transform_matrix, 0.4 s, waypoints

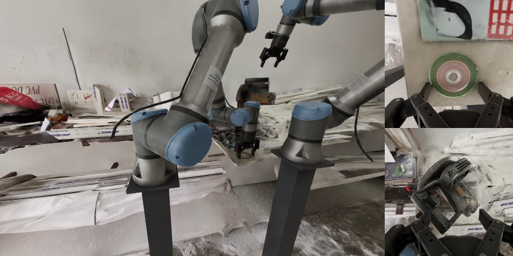R 368 -373 418, 46 -1 -89, -1 -100 0, 87. L 206 -184 -91, 5 -2 -100, 9 -100 3, 87. Camera -453 258 312, 94 -18 -29, -19 -98 -1
right matrix: 0.885 -0.007 0.465 0.368 -0.005 -1.000 -0.006 -0.373 0.465 0.003 -0.885 0.418; gripper: 0.087
left matrix: 0.995 0.086 0.050 0.206 0.087 -0.996 -0.022 -0.184 0.048 0.026 -0.998 -0.091; gripper: 0.087

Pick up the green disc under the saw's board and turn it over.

left matrix: 0.995 0.086 0.053 0.218 0.087 -0.996 -0.021 -0.182 0.051 0.025 -0.998 -0.093; gripper: 0.088
